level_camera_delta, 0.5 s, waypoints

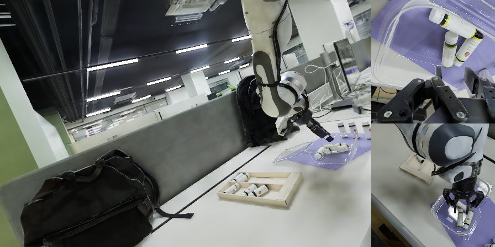R 499 308 740, 48 87 -9, 44 -15 88, 35. Camera 391, -2 6 100, 93 38 0

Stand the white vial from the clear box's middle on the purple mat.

R502553507500500499501
